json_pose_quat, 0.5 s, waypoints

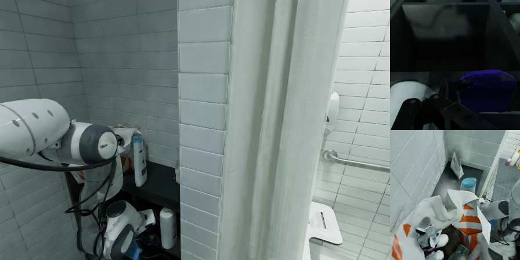R 553 -80 -285, 43 -10 -90, 23 97 0, 84. Camera -66 -422 502, 93 19 -33, 20 -98 1
{"arm": {"position": [0.553, -0.080, -0.285], "rotation": [0.223, 0.114, 0.968, -0.024], "gripper": 0.084}}

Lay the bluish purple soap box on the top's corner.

{"arm": {"position": [0.552, -0.081, -0.283], "rotation": [0.220, 0.111, 0.969, -0.026]}}
